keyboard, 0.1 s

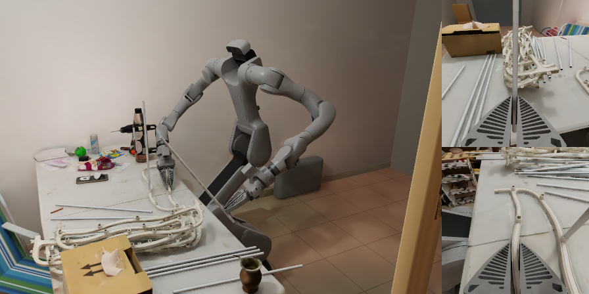R -281 922 1900, 18 71 -68, -96 0 -26, 15. L 28 801 1439, -76 61 -22, -28 -1 96, 7. Base. Camera 941, 0 34 94, 100 0 0

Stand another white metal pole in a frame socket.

R> x7 L> a11 r3 w18 k1 e1 j4 x7
